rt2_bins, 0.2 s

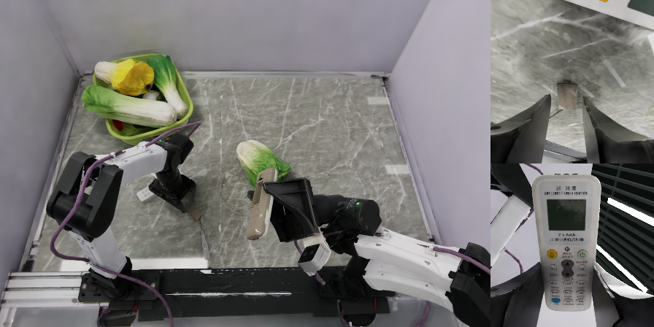R 79 -39 394, -28 84 46, -12 -50 86, 49. L 230 156 26, -3 -1 -100, 81 -59 -2, 36. Camera -186 11 961, 51 -3 -86, -2 -100 3

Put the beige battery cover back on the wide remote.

0 128 128 128 128 128 128 237 128 127 126 127 128 128 147
